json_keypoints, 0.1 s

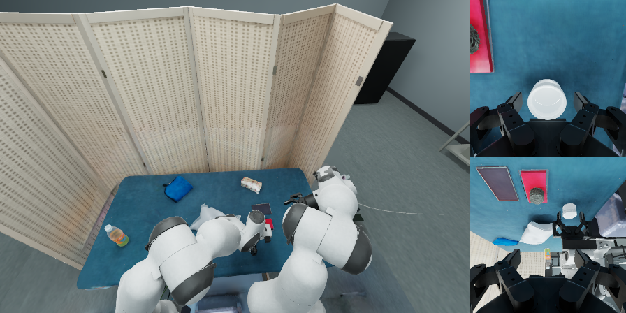R 409 -370 231, -6 82 -57, -100 -7 0, 80. L 308 -182 36, -1 0 -100, -100 -8 1, 75. Camera -83 -70 1144, 70 -2 -71, -2 -100 1
{"right": {"points": [415.8, -467.9, 299.4, 458.5, -366.3, 230.6, 359.1, -373.3, 230.7]}, "left": {"points": [309.0, -182.7, 156.2, 260.7, -186.3, 36.6, 355.4, -178.6, 35.8]}}

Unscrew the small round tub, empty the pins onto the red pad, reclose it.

{"right": {"points": [416.0, -468.1, 299.7, 458.9, -366.5, 230.9, 359.3, -373.5, 230.9]}, "left": {"points": [311.8, -182.7, 159.6, 264.2, -186.7, 39.6, 359.2, -179.7, 39.5]}}
